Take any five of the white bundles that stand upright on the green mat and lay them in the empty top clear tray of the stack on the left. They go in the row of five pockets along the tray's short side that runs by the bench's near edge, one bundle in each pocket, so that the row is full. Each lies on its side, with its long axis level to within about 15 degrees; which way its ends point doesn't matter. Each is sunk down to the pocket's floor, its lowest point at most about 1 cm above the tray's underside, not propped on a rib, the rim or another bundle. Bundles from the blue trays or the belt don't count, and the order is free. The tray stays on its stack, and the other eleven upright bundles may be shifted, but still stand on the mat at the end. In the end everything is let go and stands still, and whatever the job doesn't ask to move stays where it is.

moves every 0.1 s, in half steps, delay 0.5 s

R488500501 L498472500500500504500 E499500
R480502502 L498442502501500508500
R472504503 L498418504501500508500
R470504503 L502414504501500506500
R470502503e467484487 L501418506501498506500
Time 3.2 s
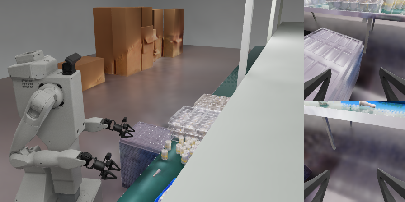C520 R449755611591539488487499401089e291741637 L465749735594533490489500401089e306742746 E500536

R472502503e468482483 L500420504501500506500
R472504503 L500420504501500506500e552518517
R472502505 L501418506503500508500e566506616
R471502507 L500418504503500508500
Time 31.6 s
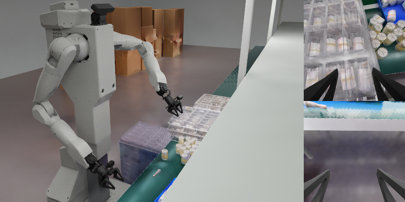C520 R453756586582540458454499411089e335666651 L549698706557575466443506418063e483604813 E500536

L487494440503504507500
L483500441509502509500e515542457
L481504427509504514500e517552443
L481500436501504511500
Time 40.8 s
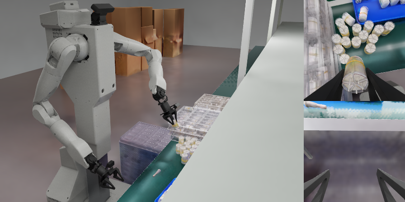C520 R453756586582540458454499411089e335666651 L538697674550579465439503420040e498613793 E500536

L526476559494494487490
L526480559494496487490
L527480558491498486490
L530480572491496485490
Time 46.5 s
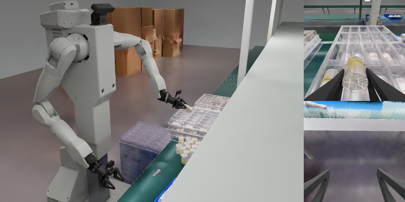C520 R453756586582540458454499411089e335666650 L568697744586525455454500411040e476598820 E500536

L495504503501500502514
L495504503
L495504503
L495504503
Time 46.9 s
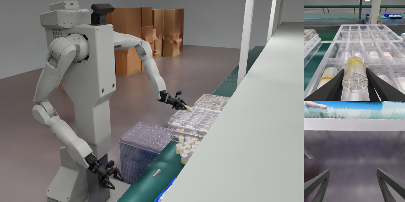C520 R453756586582540458454499411089e335666650 L567699744586525455453500412043e477600819 E500536

L495504503
L496502502
hold
hold
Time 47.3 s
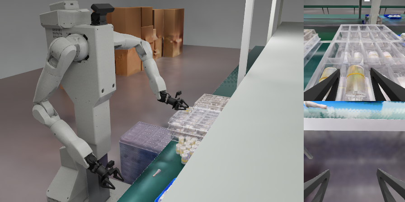C520 R453756586582540458454499411089e335666650 L567699744585525455453499412056e476600819 E500536

hold
L498488496
L499476494
L498458490502500504508
L500442491502500504508
L501450469504498509505
L498472448510498517500
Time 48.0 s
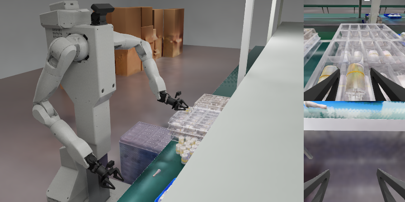C520 R453756586582540458454499411089e335666650 L567700744585526455453499411056e476599820 E500536

L487488425510500522500
L485490416508502521500
L488492419508500521500
L488492419508500521500
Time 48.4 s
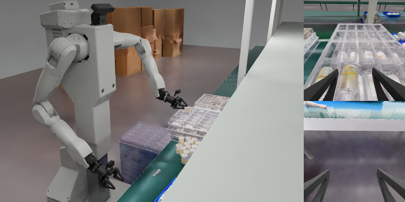C520 R453756586582540458454499411089e335666650 L565694742584532456454500411063e476596821 E500536

L488492417508500521500
L487492416508500523500
L487492416508502523500
L489492415508502521500e522542467
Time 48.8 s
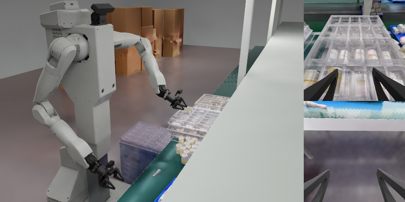C520 R453756586582540458454499411089e335666650 L561695728578549460454500411063e478596819 E500536

L489492417509500520500e524546462
L477506418511500524500
L464520415510502526500
L479508413508502523500
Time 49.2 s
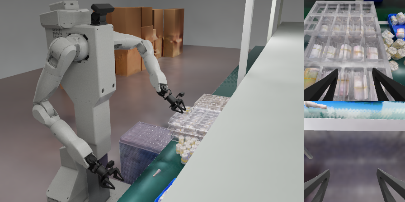C520 R453756586582540458454499411089e335666650 L558696714568564465455499411063e482601815 E500536

L490498414507500519500
L500492445502500510500
L495502447503502512500
L491512444509500518500
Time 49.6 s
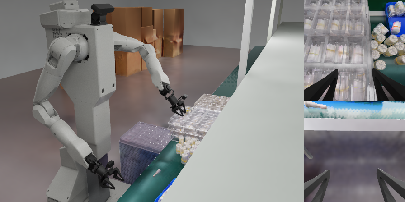C520 R453756586582540458454499411089e335666650 L553698700557577472456500410063e488609807 E500536

L490516427510498522500
L492502435503502512500
L493504437502502510500
L495516447507500514500
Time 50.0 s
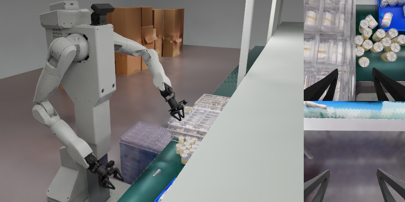C520 R453756586582540458454499411089e335666650 L551699687547584475455498411063e493617796 E500536

L493524435509498520500
L491510443503502512500
L489508439503502512500
L491518444508500516500
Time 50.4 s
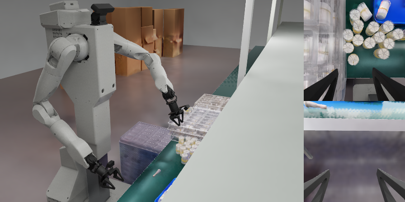C520 R453756586582540458454499411089e335666651 L548703676537591480456499410063e498623785 E500536

L494524436510498517500e544490415
L490510443503502512500e543476437
L499508452502500508500e534478446
L520508462502498504500
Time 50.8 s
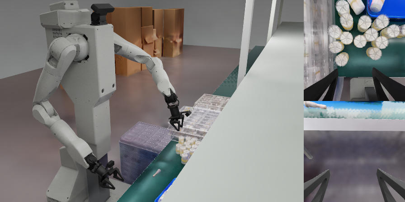C520 R453756586581540458454499411089e335666651 L545707666527595485456498410063e502628774 E500536

L516514473504498503500
L498520477503500505500
L491520480503500505500e512492470
L494514483e515486475
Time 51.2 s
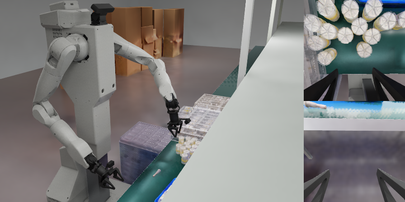C520 R453756586581540458454499411089e335666651 L541714657515598490456498410063e506628763 E500536

L505504487501500502500
L515490486
L511496490
L503506496
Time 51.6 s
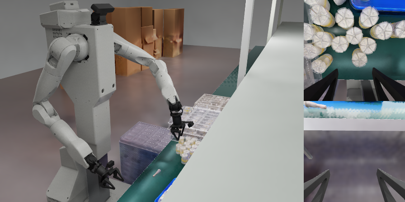C520 R453756586581540458454499411089e335666651 L542718654513599493457499410063e508628756 E500536

L503510496e507490492
L502506499e507488492
L505498497
L512486492
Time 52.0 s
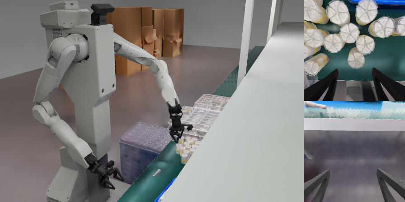C520 R453756586581540458454499411089e335666651 L543720652512599494457500410063e510628753 E500536

L510488493
L505492496
L505492496
L505494497
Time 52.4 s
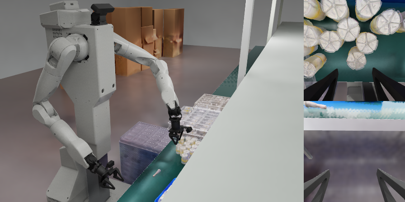C520 R453756586581540458454499411089e335666651 L542723653512599495456500410063e510627753 E500536

L503494496
L502496499
hold
hold
L499510498
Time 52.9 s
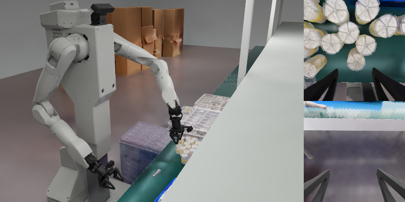C520 R453756586581540458454499411089e335666651 L543722652512599494456500410063e510627752 E500536

L499524498
L497534499
L494536501
L491534504
L493524503
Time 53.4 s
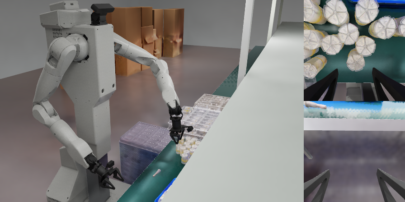C520 R453756586581540458454499411089e335666651 L543722652512599493457499410063e510627752 E500536

L496518502
L497516504
L495520504
L494520505
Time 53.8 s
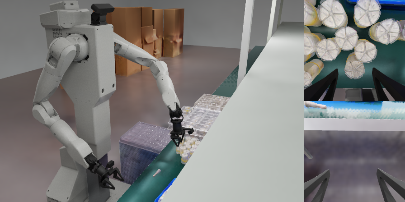C520 R453756586581540458454499411089e335666651 L544728651512599493457499410063e510629750 E500536

L495516504503500501493
L495514503503500501493
L496508502501500502467
L495506503501502502472
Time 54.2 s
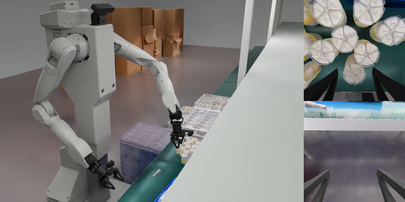C520 R453756586581540458454499411089e335666651 L544730651512599493457499410063e509630749 E500536

L494504505500502500485
L494504505502502499490
L494504507503500501490
L496506506503500501490
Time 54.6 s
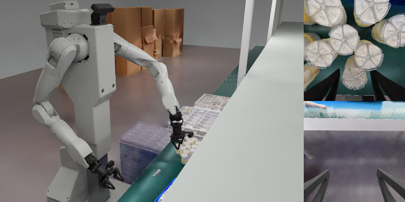C520 R453756586581540458454499411089e335666651 L544732651512599493458499409044e509631748 E500536

L495504504
L495504503
L495504503
L495502503
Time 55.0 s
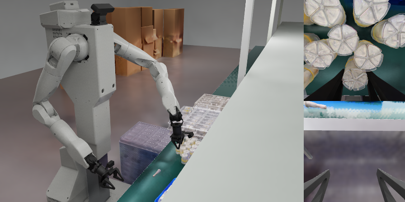C520 R453756586581540458454499411089e335666651 L544732651513599493457499410039e508631748 E500536

L497502504
L497502504
L497502504
L497502504
L497502504
L497500504
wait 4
L500490500
L504480498
L505462497
L510444498
L521418497496500495490
L526398499494500492490
L532384516490500485490
L532384536487498477490
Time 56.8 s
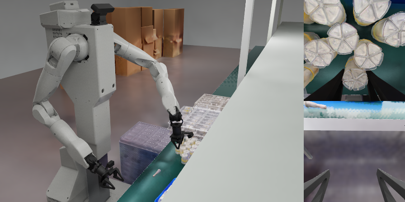C520 R453756586581540458454499411089e335666651 L542732652511599495457500410039e509630749 E500536

L538394566483498468490
L543402586482498462490
L542406593480498458490
L536406600479498455490e462434635
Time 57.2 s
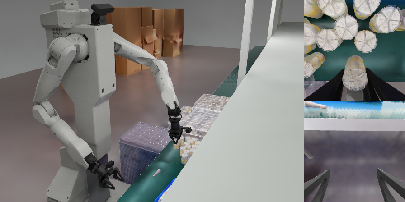C520 R453756586581540458454499411089e335666651 L541719653512599493456499410039e510626756 E500536

L529418595478500459490e455438625
L528424591480500463490e452444614
L529432584482500467490e451450598
L528444582485498467490e451456588
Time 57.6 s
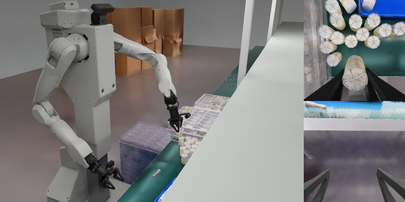C520 R453756586581540458454499411089e335666651 L546704666532593484456499410039e508617775 E500536

L526456578485498469490
L523462567485498474490
L522464565485500474490
L524468568487500473490
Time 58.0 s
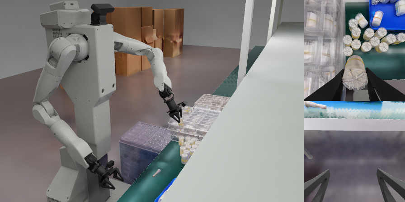C520 R453756586581540458454499411089e335666651 L548694681551582472454498411039e500609793 E500536

L524472575487498473490
L524474575487498473490
L525474572486500471490
L527474571486500471490
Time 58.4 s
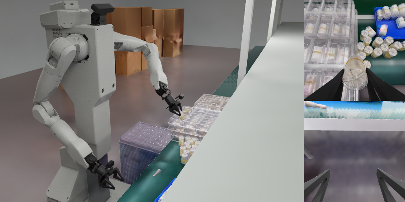C520 R453756586581540458454499411089e335666651 L551690695564568465454498411039e491603807 E500536

L526476574487498473490
L525474572487500473490
L525474568487500473490
L522476543493498481490e480492514
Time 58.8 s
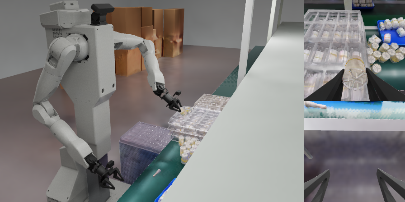C520 R453756586581540458454499411089e335666651 L553688709574553459453498412039e484597815 E500536

L518488529495500485490
L514496520493502486490
L510506522494502487490
L515500517494500487490
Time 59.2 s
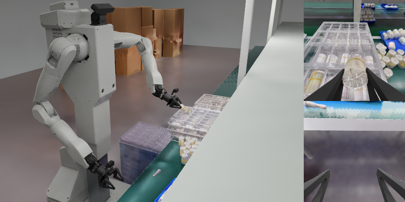C520 R453756586581540458454499411089e335666651 L556688724582536456453498412039e479594819 E500536

L516490506492502488490
L515488499493502490490
L514486498494502492490
L513488494495500494490
